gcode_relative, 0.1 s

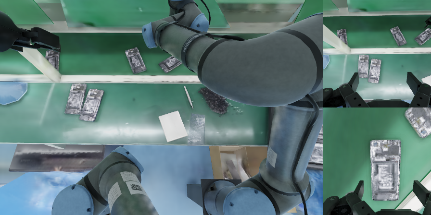R 673 -61 58, 0 -1 -100, -80 -60 0, 87. L 375 303 418, 47 2 -88, 1 -100 -2, 88. Camera 76 -4 749, 39 1 -92, 1 -100 -1

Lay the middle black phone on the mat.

T1 G91 G1 X0.4 Y-0.5 Z-6.0
